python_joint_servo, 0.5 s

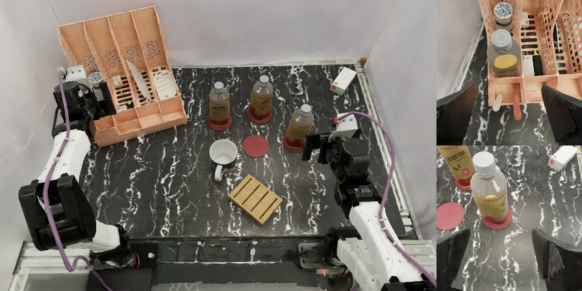R joints 3 43 22 4 -3 0, 298 -280 162, 95 9 -29, 10 -99 1, 91. L joints 14 82 57 -2 -1 0, 417 415 196, 86 25 -44, 27 -96 -2, 91. Camera -178 -3 938, 51 3 -86, 0 -100 -3
right.servo_j([0.059, 0.749, 0.383, 0.073, -0.047, -0.006])
right.gripper.move(0.091)
left.servo_j([0.249, 1.431, 0.993, -0.026, -0.023, 0.008])
left.gripper.move(0.091)

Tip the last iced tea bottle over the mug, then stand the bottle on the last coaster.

left.servo_j([0.260, 1.582, 1.007, 0.038, -0.045, -0.024])
